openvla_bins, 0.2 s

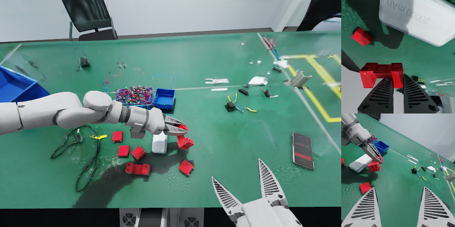R 181 162 370, 7 -32 94, 86 -46 -22, 119. L 54 64 576, 83 24 50, -21 -70 68, 26. Camera 630, -5 -53 -85

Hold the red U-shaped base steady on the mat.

128 128 128 128 128 128 253 140 130 127 135 134 126 0
